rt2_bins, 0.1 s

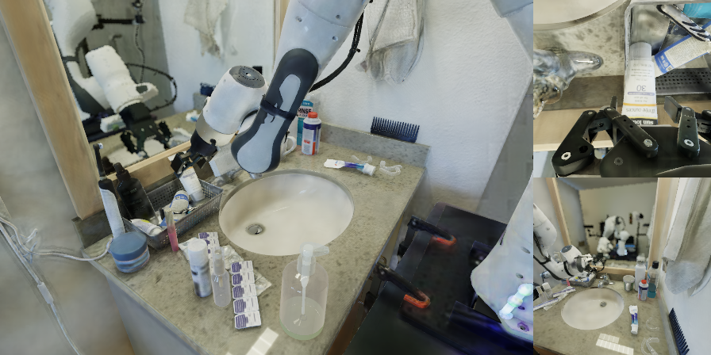R 735 144 96, 60 6 -79, -5 100 5, 72. Camera 110 572 500, 55 -67 -51, -77 -64 0

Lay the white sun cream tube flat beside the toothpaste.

0 129 128 127 128 128 128 46
